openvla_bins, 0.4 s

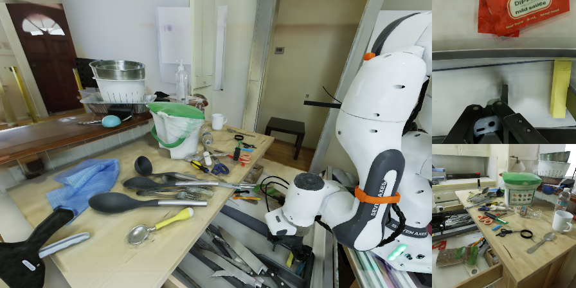R 241 394 618, 0 87 49, 78 31 -54, 64. Camera 440, 5 -89 -44

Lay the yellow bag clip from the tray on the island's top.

131 126 126 128 127 129 121
